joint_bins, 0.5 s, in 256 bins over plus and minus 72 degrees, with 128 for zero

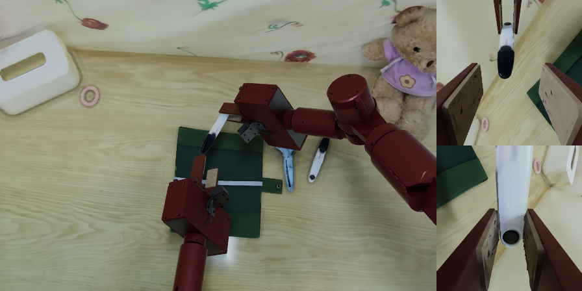R joints 19 104 106 39 -126 -37 -7, 537 43 143, 17 76 -63, 35 55 76, 16. L joints 49 106 139 92 -136 72 8, 416 75 173, 91 -1 -42, -36 -55 -75, 38. Camera 281 37 1106, 19 2 -98, 11 -99 0

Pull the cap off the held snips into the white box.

128 128 128 128 128 128 128 0 117 124 127 120 117 126 125 127
